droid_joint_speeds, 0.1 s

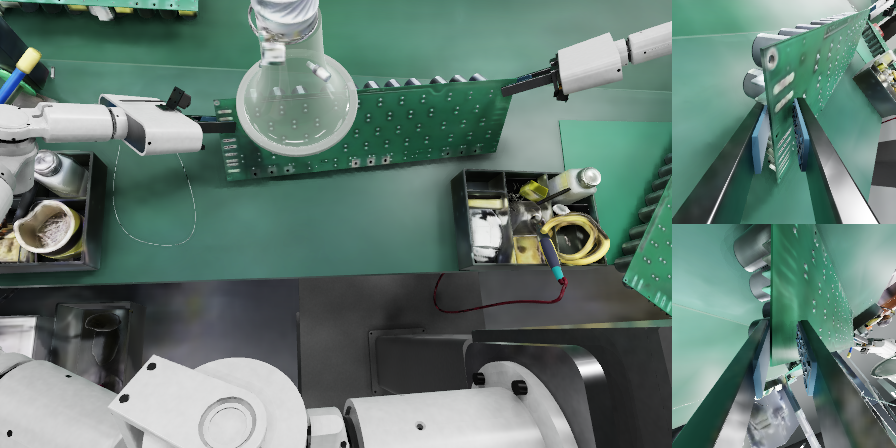R joints -8 82 -19 -41 -30 -51 -39, 548 -110 135, 3 74 -67, -73 48 49, 19. L joints 37 29 -4 -57 22 -59 -105, 463 446 112, 31 -77 -56, -62 -61 49, 17. Camera 94 369 809, 25 -16 -96, -5 -99 15

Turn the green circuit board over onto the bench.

[-0.14, -0.08, 0.16, 0.06, 0.11, 0.07, -0.07, 1.00, 0.09, 0.07, -0.03, 0.09, -0.18, 0.02, -0.10, 1.00]
